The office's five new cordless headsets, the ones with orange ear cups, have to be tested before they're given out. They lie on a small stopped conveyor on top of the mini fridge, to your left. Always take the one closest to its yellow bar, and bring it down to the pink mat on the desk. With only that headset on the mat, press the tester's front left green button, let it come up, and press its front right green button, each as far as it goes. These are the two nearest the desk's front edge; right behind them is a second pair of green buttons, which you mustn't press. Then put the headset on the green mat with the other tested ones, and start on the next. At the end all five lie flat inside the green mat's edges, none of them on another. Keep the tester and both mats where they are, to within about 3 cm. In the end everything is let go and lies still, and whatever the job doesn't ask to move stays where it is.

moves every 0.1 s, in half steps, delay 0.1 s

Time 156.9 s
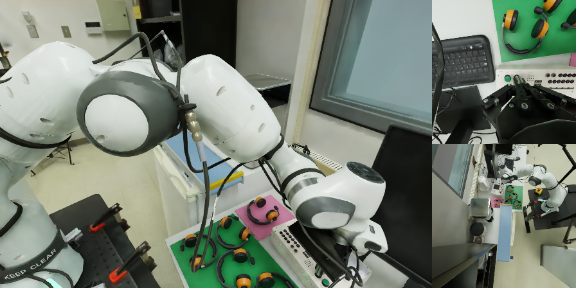C529 R573651335499600500459500591000e472524330

R503522500
R504518501
R504518501
R503522500
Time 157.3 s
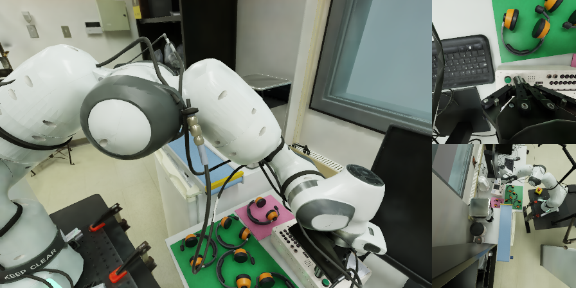C529 R573653335499600500459500591000e473525330

R502526501
R502530501
R500534500
R499538502
R497544500
R496548499
R494550501
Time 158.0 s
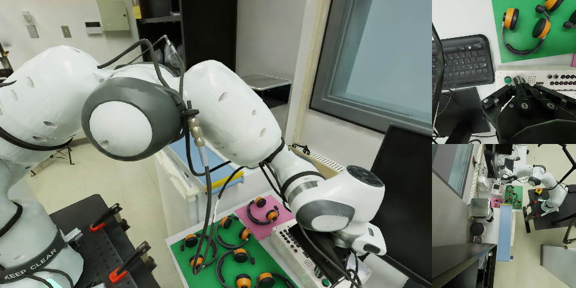C529 R573653335499600500459500591000e473525330

R493552500
R493556500
R493556500
R493556500
R493556500
R493556500
R493556500
R493556500
R493556500
R493556500
R493512500
R494468501
R498466496
R499466492
R501478478
